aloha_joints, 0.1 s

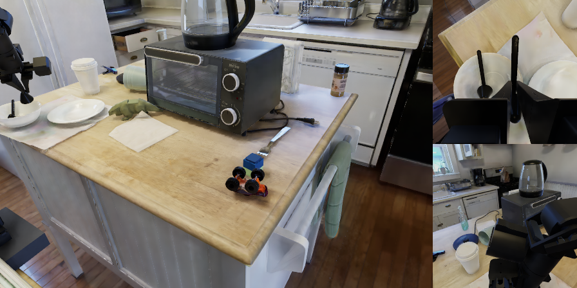R joints 49 123 108 -53 -1 -3, 328 383 101, 23 29 -93, 79 -61 1, 5. Camera -68 -550 405, 71 46 -53, 52 -85 -4
[0.856, 2.152, 1.890, -0.931, -0.019, -0.060, 0.06]

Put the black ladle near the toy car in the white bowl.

[0.908, 2.156, 1.898, -0.918, -0.018, -0.054, 0.00]
